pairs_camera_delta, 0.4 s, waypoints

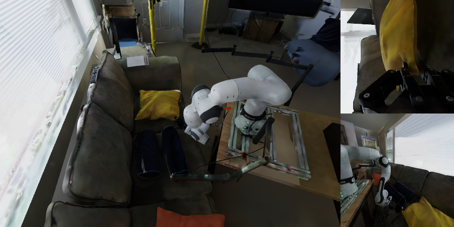R 51 49 1414, -69 -48 55, 6 71 70, 27. Camera 1360, 0 -67 -75

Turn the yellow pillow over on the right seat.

position x=+0 y=-3 z=-1 rotation rx=+0.4 ry=+0.2 rz=-0.1 grip=-27
